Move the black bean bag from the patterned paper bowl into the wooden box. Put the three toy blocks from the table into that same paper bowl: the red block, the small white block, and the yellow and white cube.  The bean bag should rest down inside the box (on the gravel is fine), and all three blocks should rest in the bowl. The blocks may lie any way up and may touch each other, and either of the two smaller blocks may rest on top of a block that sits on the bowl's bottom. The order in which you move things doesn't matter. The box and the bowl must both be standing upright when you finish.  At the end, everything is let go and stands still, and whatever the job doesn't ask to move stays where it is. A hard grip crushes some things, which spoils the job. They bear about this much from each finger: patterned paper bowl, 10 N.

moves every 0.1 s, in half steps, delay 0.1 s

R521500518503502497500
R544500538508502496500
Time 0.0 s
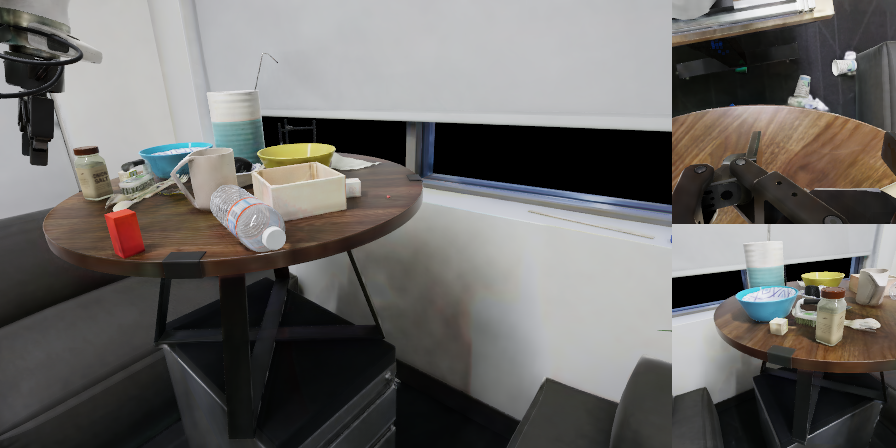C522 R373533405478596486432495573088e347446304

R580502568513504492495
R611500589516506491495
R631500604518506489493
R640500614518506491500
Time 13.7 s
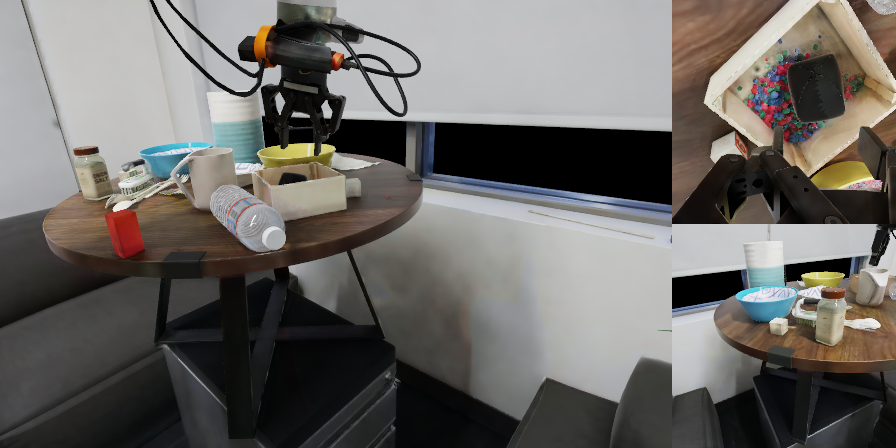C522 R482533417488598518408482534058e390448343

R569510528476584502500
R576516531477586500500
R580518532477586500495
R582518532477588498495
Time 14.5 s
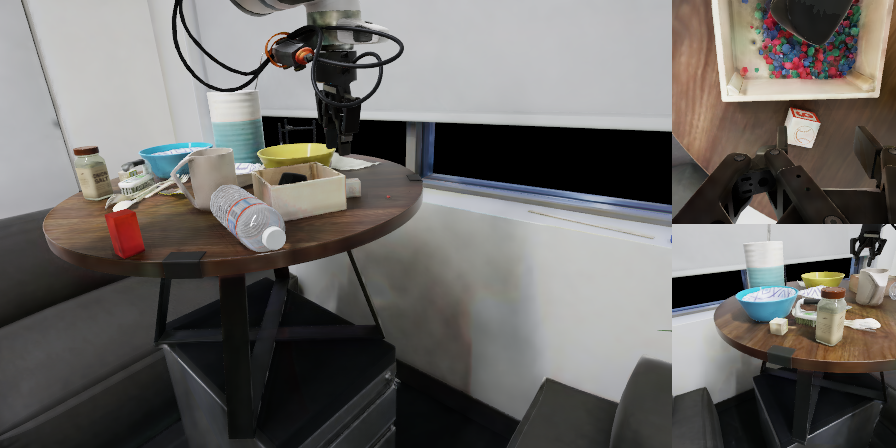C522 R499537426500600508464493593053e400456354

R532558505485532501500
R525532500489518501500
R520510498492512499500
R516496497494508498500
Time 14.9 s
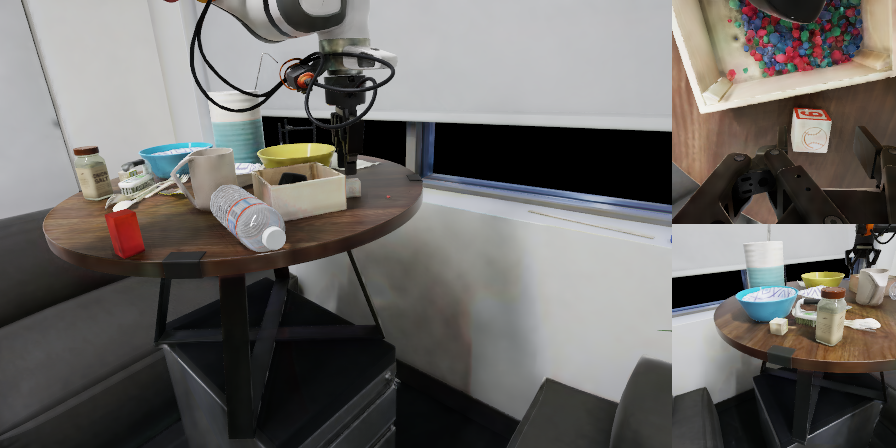C522 R502546428499600503478497597053e404461359

R514494496494506498500
R510498495494506500500
R508502496494504500500
R501504496495504502500
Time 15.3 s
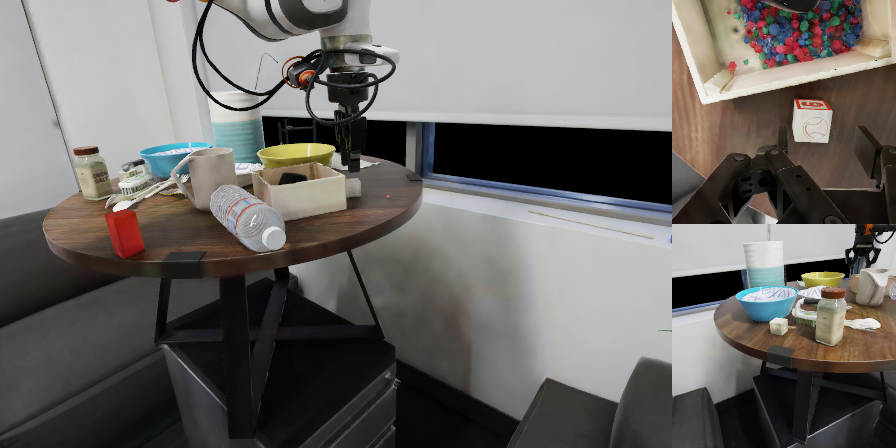C522 R504545428501600502480498598053e405461360

R499504497
hold
hold
hold
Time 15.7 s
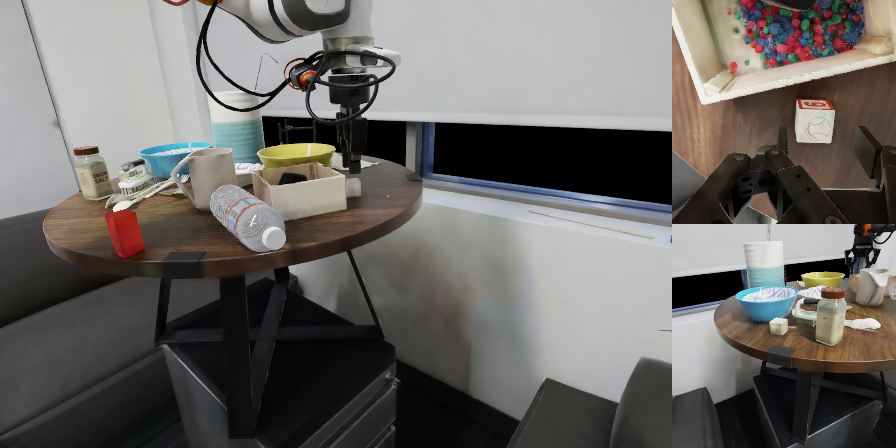C522 R505546427500600500482500598053e405462361

hold
hold
hold
R498516499500504500500
R500532500500508500500
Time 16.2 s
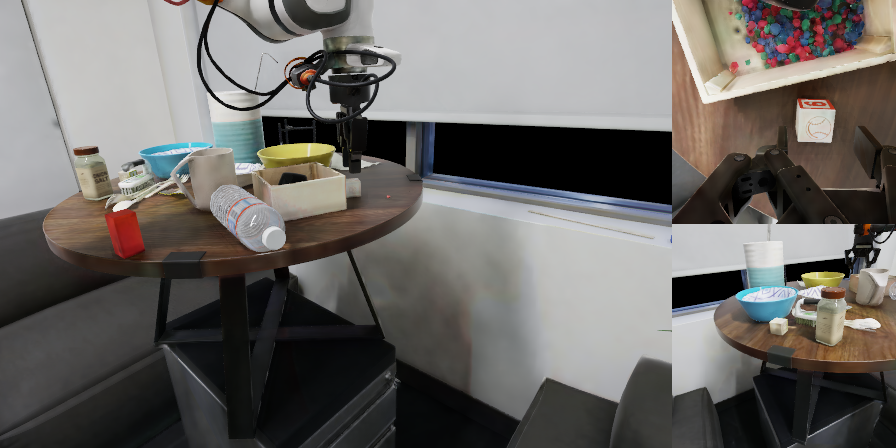C522 R505546427500600500482500598053e406463361

R500544500500508500500
R500550500
R501546503
R503540503
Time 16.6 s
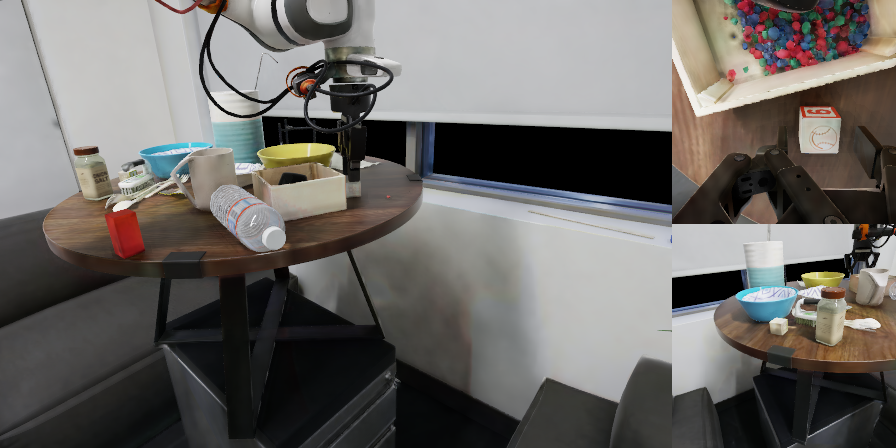C522 R504550427498600498485501599053e407464362

R503528503506500496500
R501518504506500496500
R501510504506500496500
R499506504506500496500
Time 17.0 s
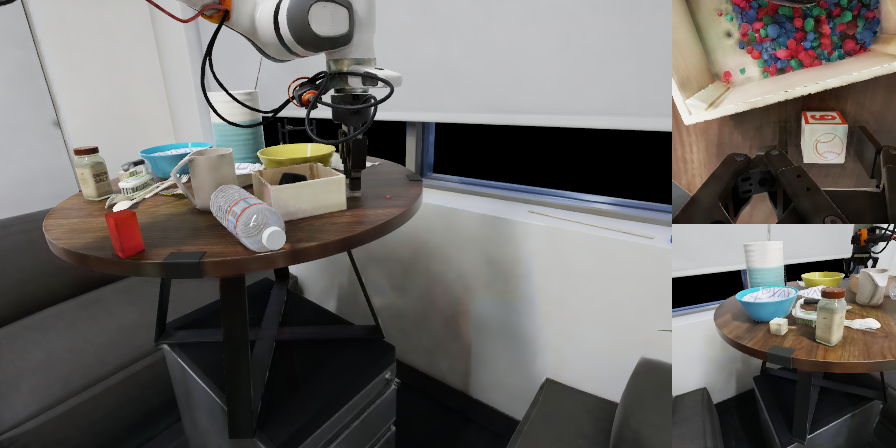C522 R505554427498600498485502599053e407465363

R499506504505500498500
R499506504
R497504503
R495502502
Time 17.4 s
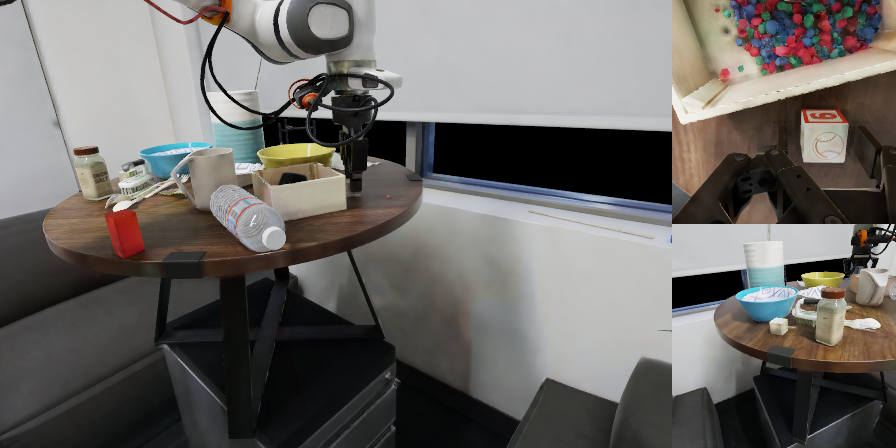C522 R505555427500600499485501599053e407465363

R493498502
R494494500
R494494500
R496494499
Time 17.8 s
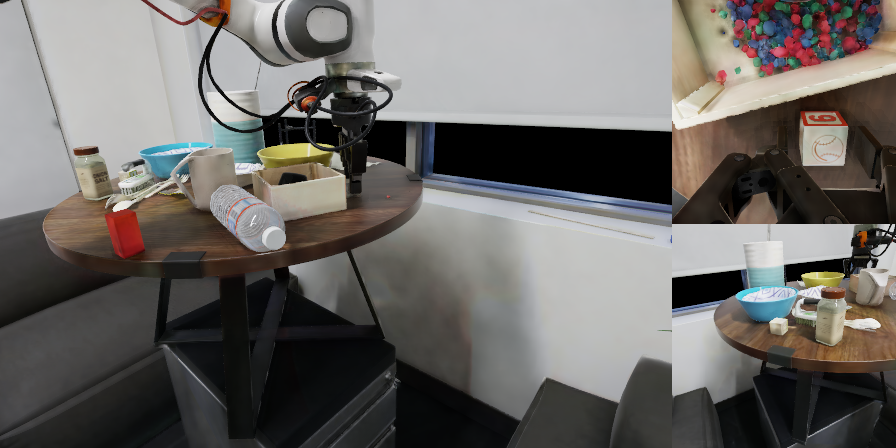C522 R505555427500600500486500599053e407464362

hold
hold
hold
hold
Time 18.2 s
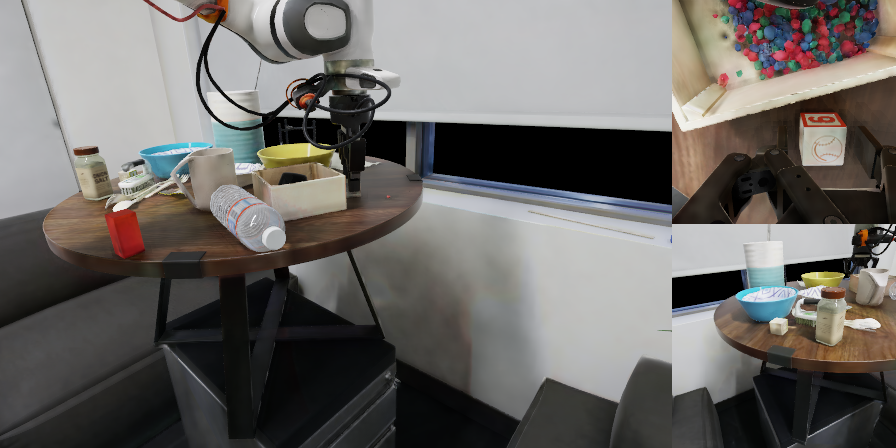C522 R504554427500600500486500599053e406464362

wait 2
R501502503500498500460
R501502503500498500460
R501502503500500500460
R501502503500500500460
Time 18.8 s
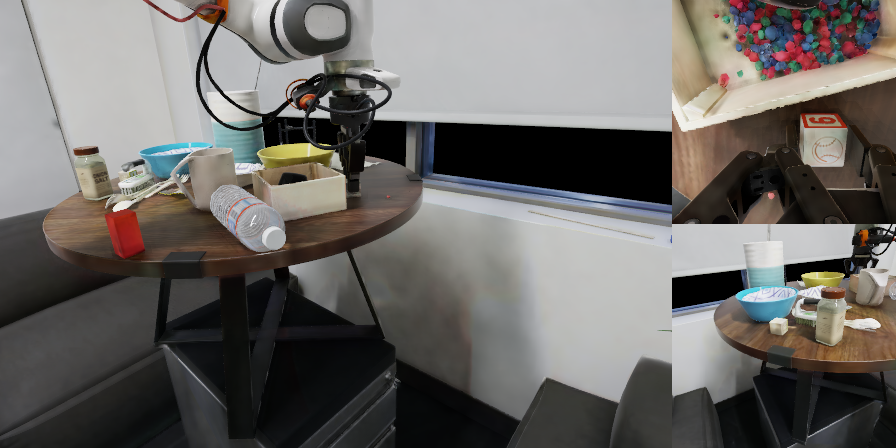C522 R504554427500600500485500599036e406464362

R501502503500500500469
R502502501500500500471
R502502501500500500471
R502502501500500500471
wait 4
R502474501
R502446501
R501400503
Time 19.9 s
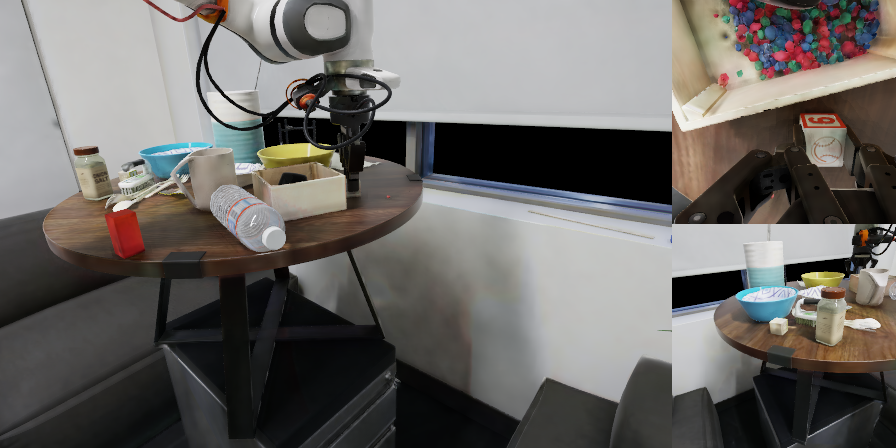C522 R505554427500600501485500599030e406463362

R496360499
R474336502
R456330506497500501490
R416366522496498501490
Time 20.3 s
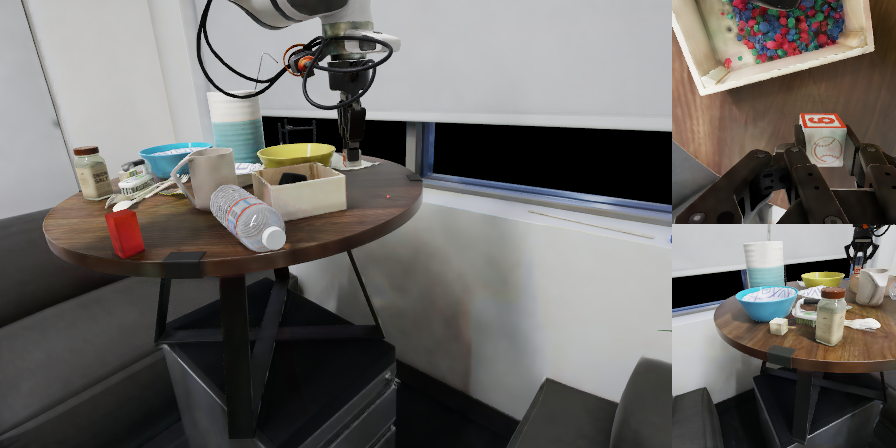C522 R505540429501600502484498599030e405462361

R384404536495498502490
R360454545491498501490
R347492545491498501490
R343516539491498501490
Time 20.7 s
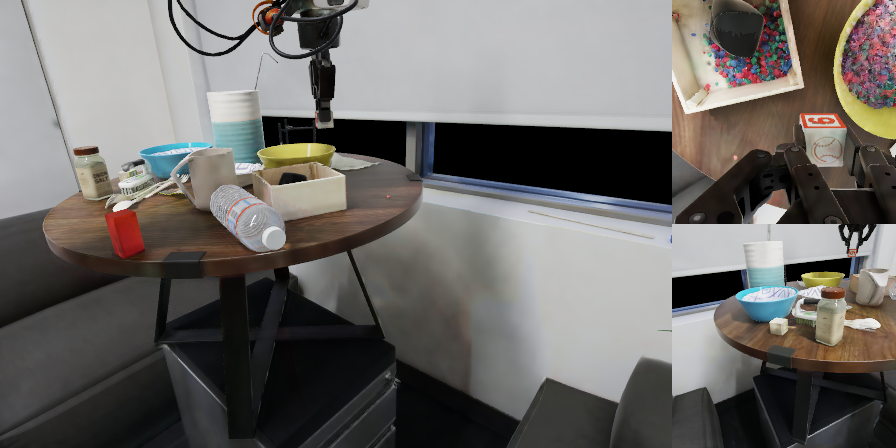C522 R489522439500600504480496598030e398457359

R347524534492498499490
R352524531495498496490
R354522532495498496490
R356524531498500495490
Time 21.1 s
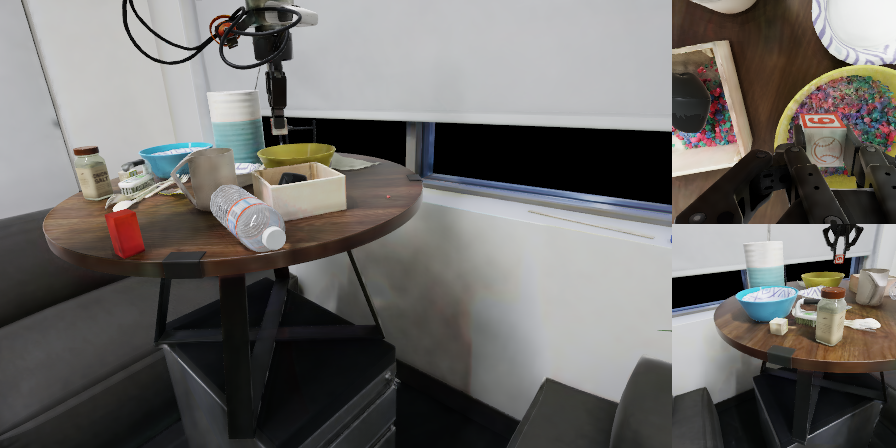C522 R466527449497600502476498597030e389452357

R358526531498500495490
R367540530498500495490
R374550528498500495490
R402560519498502493490
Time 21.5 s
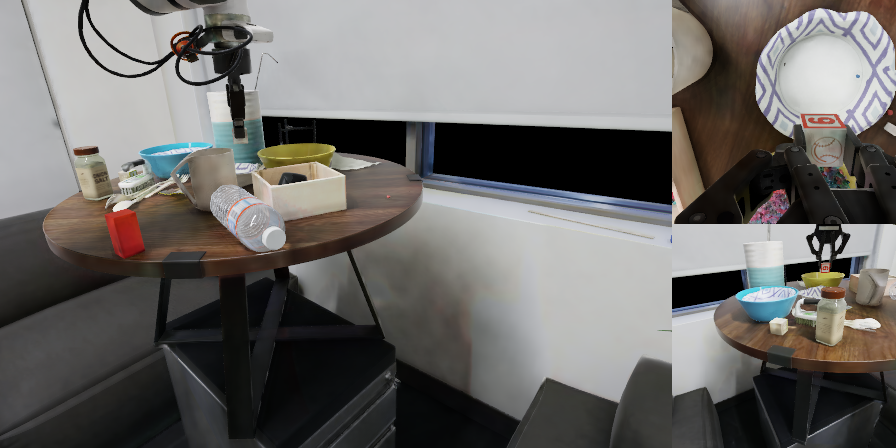C522 R443532458497600501473498596030e383450356

R429564509498502493490
R464542494498504493490
R490518486498506493490
R504500482498506493490
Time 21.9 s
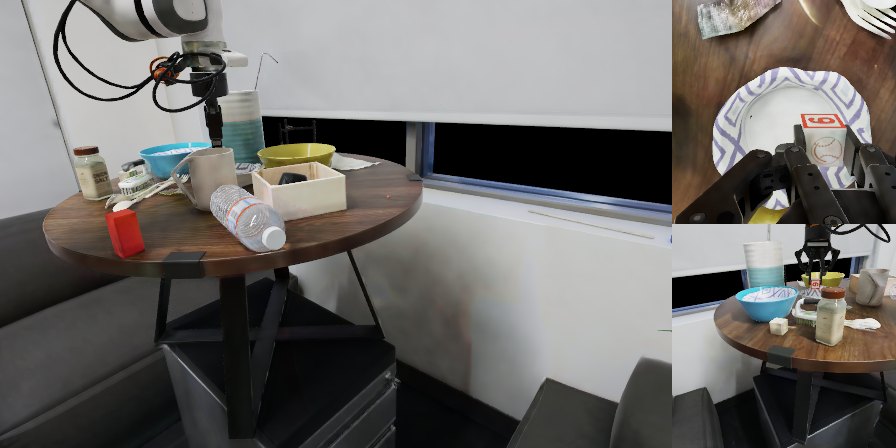C522 R431542463497600501471498596030e380449357

R508490484498506495490
R508488484498506495490
R508488484498506495490
R505490485498504495490
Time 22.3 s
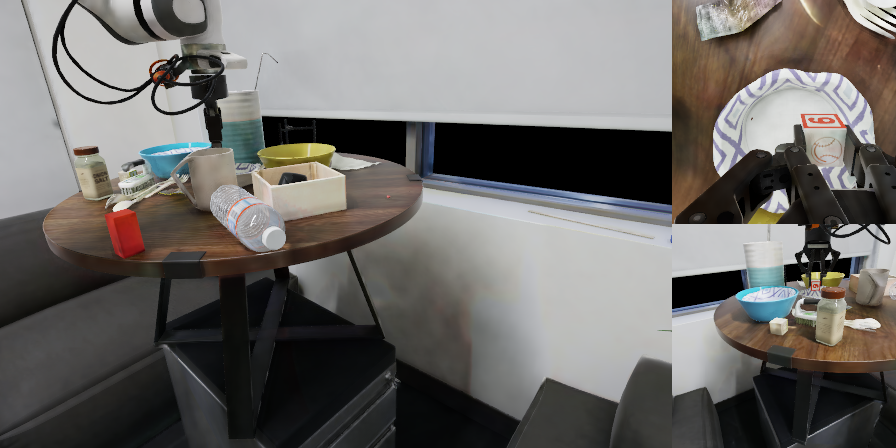C522 R432542462498600501472499596030e380449357

R502494488
R499498491
R498500495
hold
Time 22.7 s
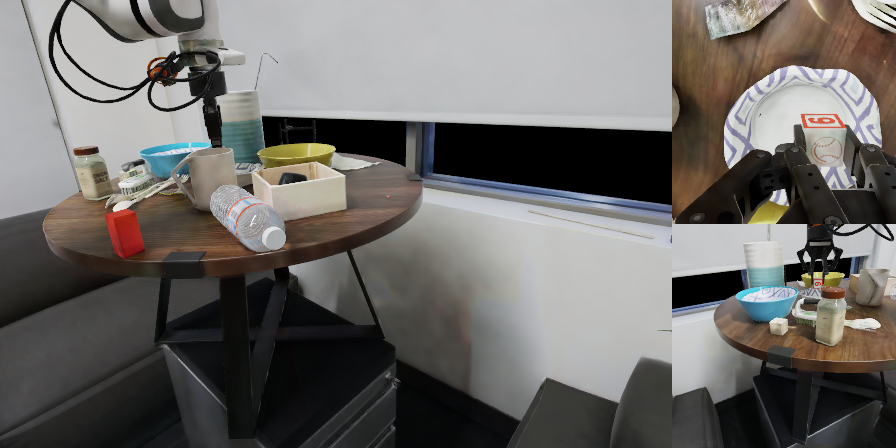C522 R432541461500600500474500597030e379448355

hold
hold
hold
hold
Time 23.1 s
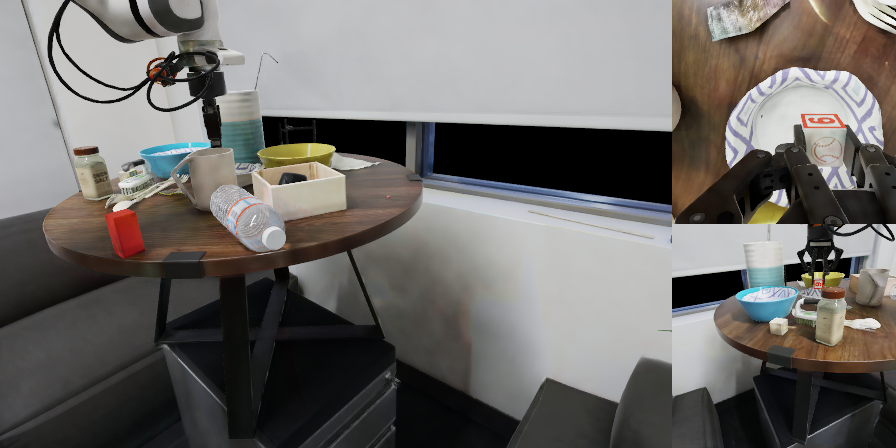C522 R432541460500600500474500597030e379448355

hold
R502520501
R502540501
R501554503
R504564508
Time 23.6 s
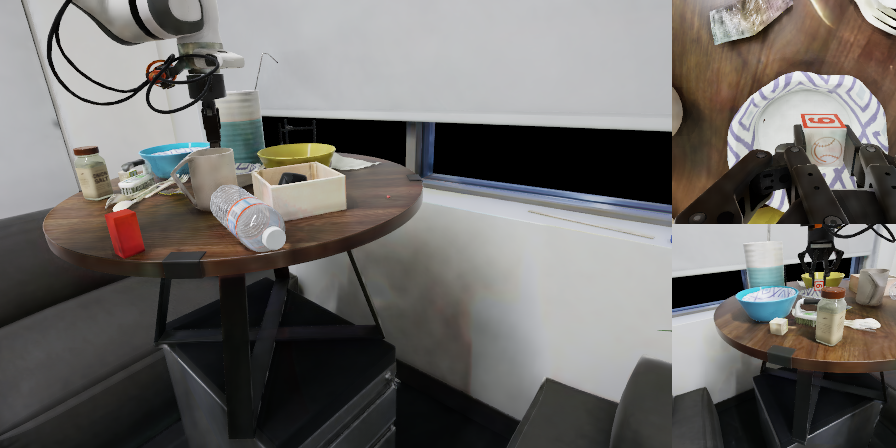C522 R431543459500600499474501597030e379448355

R505560510
R506552513
R506534513
R508518513
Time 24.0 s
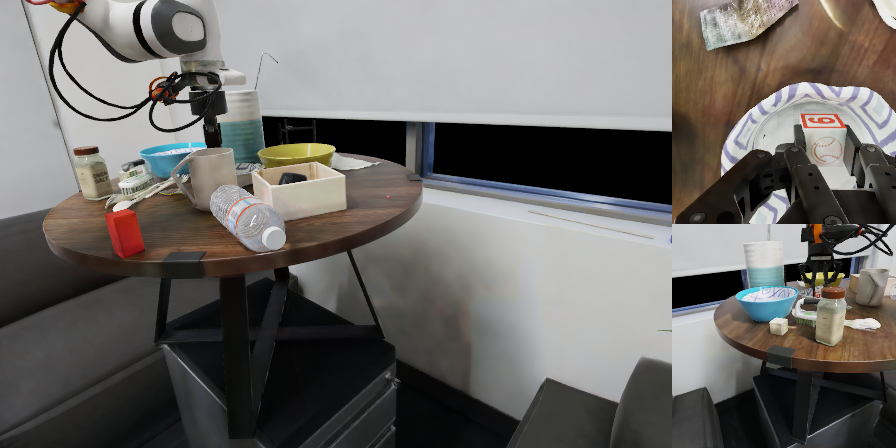C522 R431550459499600498474501596030e380449357

R508510513
R508506513
R506506513
R506506513
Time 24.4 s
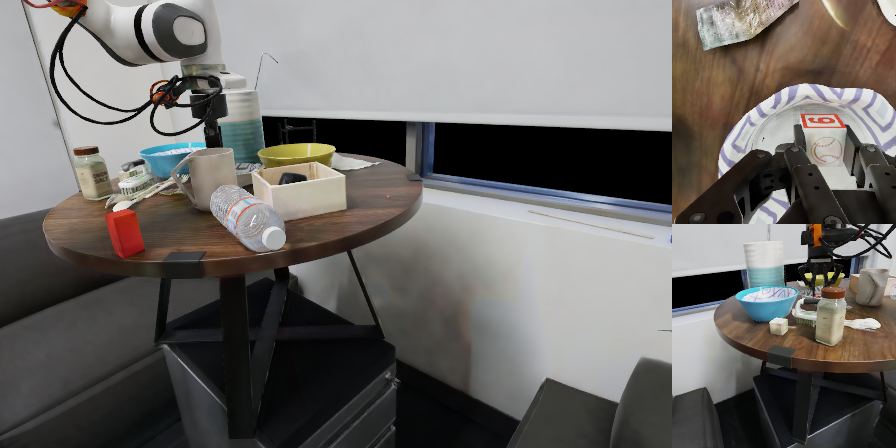C522 R431552459499600498474501596030e380449357

R505506510
R504506508
R503504503502500501514
R501502503502500501511
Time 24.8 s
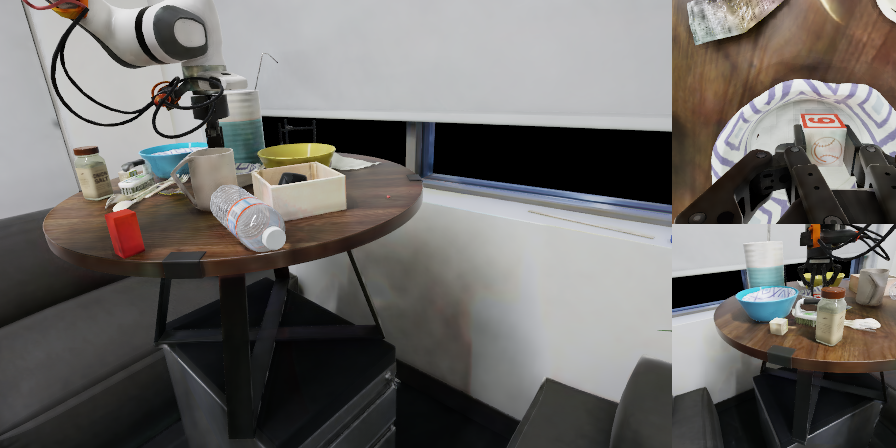C522 R432553460500600500474500596030e381450358

R502500501500500500511
R500498500500500500510
hold
hold
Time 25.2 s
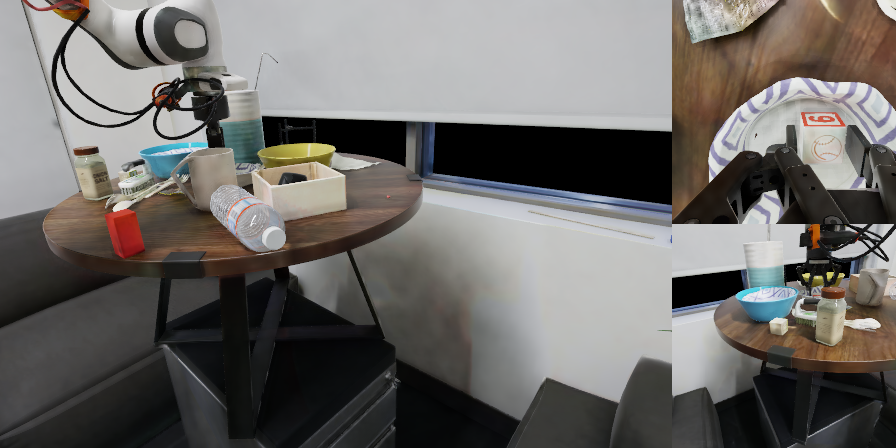C522 R432553461500600500474500597041e381450358

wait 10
R489470501
R480442504501504498500
R440414509501510490500
R399398512500516483500
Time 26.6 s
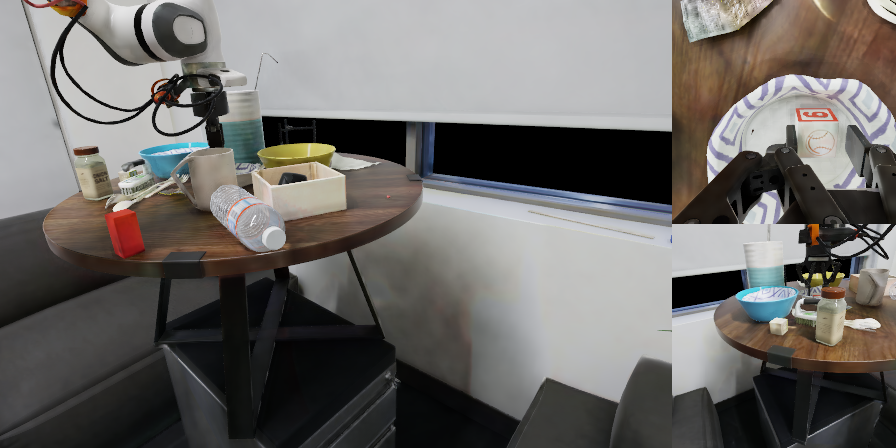C522 R432550462501600502475499597041e379449357

R362396514498522476504
R343402514498524474500
R342412509498526474506
R350420505498528474500
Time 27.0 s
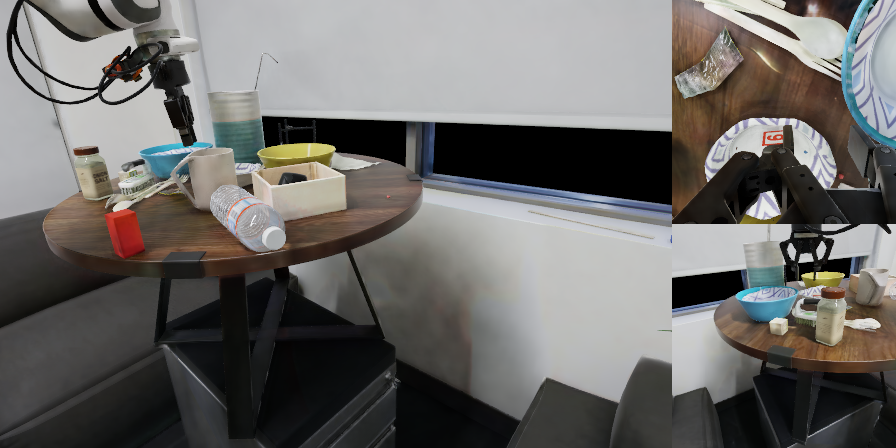C522 R412534467514599502485500599045e372446352

R358424506496528473500
R361422511497528472500
R361424518499528472500
R359426523499530472500
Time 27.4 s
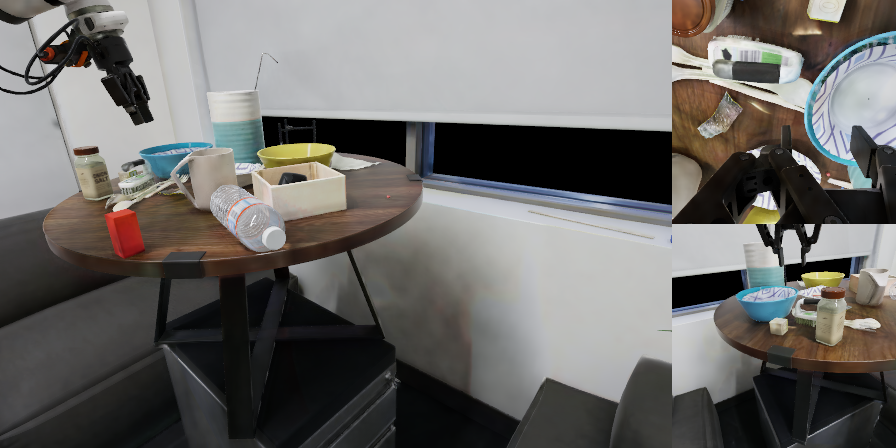C522 R392523469527596501497500600048e367444349

R386494524497524478505
R412564527497520484505
R456632523494514492500
R487670514493508495500
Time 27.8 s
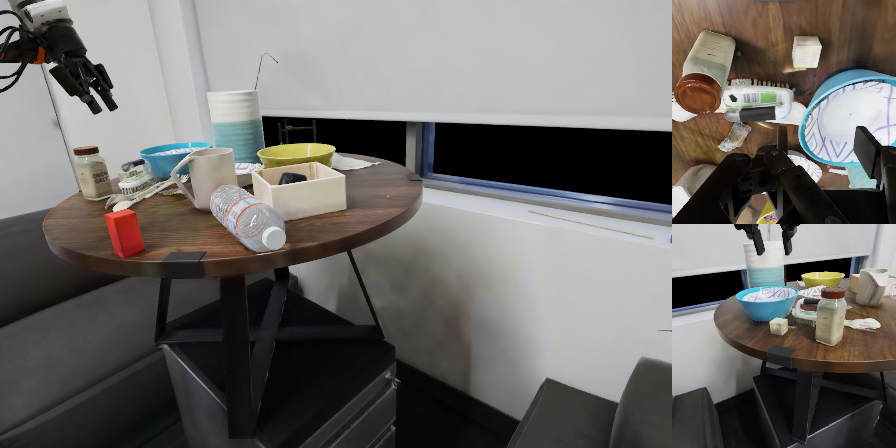C522 R370519471539592499510497599053e362446353

R501664511
R502642505
R502588501
R501542498
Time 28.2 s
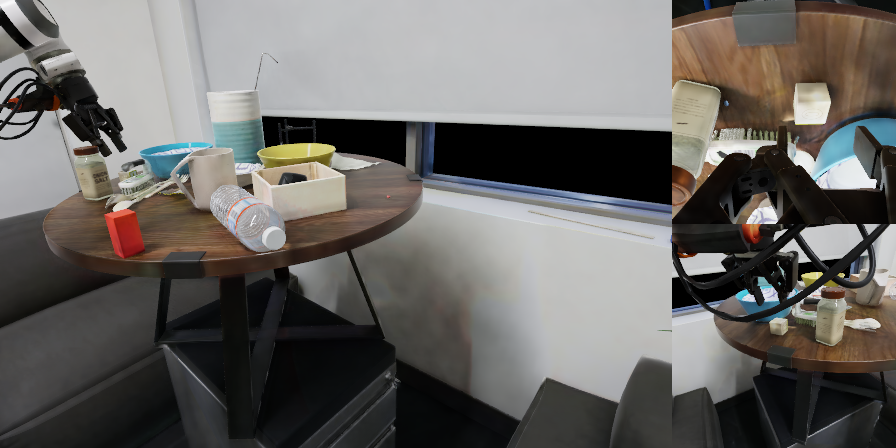C522 R369540473541591495513500599053e363449361

R501512498
hold
hold
hold
